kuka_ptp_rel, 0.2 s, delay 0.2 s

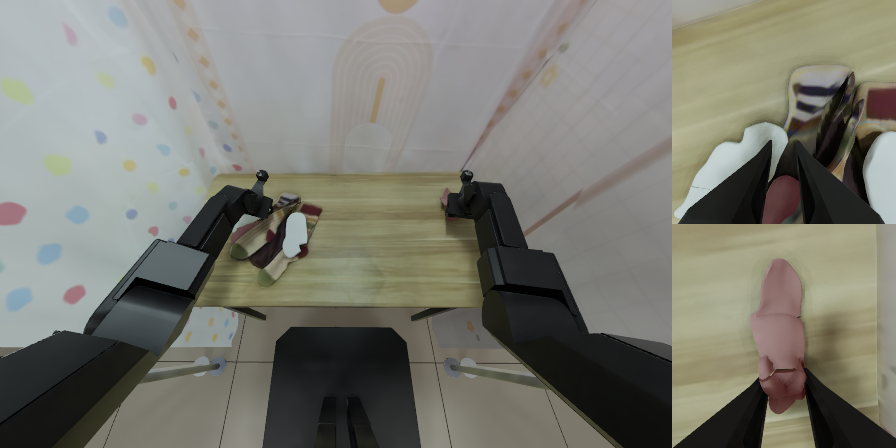R joints -24 14 -6 -57 -9 5 67, 607 -363 32, 27 -6 -96, -13 -99 3, 37. L joints 24 -20 -20 59 25 -12 -53, 625 260 24, 40 -14 -91, -31 -95 1, 28. Torso joints 20. Base. Camera 220 23 629, 50 0 -87, 1 -100 0

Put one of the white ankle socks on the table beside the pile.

R: PTP_REL {A1 3.26, A2 -0.23, A3 -0.47, A4 -3.99, A5 -0.18, A6 -0.25, A7 1.34}
R: GRIP(26.1)
L: PTP_REL {A1 0.08, A2 0.00, A3 -0.10, A4 0.05, A5 -0.16, A6 0.15, A7 0.12}
L: GRIP(0.0)
